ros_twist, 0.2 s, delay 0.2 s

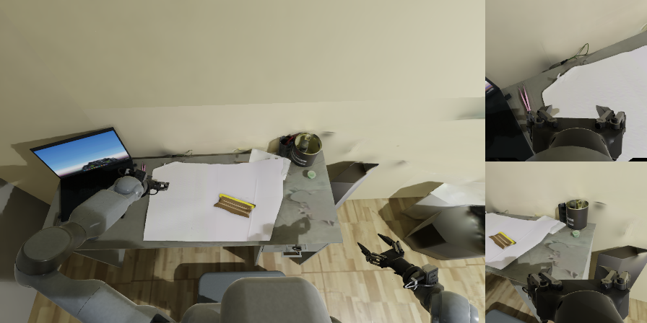R 291 -461 231, 75 30 -59, 35 -94 -3, 89. L 617 389 74, 56 -11 -82, -34 -93 -11, 88. Camera 77 9 1194, 49 -1 -87, -1 -100 0

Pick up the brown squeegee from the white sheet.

right_twist: {linear: {x: 0.000, y: 0.000, z: 0.000}, angular: {x: 0.00, y: 0.00, z: 0.00}}
right_gripper: {position: 0.089}
left_twist: {linear: {x: -0.083, y: -0.260, z: 0.004}, angular: {x: 0.26, y: 0.22, z: -1.14}}
left_gripper: {position: 0.089}
